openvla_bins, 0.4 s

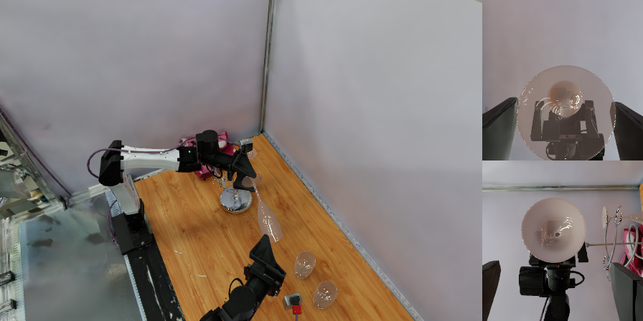R 66 240 835, 56 -62 55, -2 66 75, 87. L 39 64 983, 92 31 -24, 2 -65 -76, 70. Camera 1174, 0 -65 -76

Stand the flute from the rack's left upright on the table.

138 111 141 127 128 128 237 129 129 128 127 128 128 80
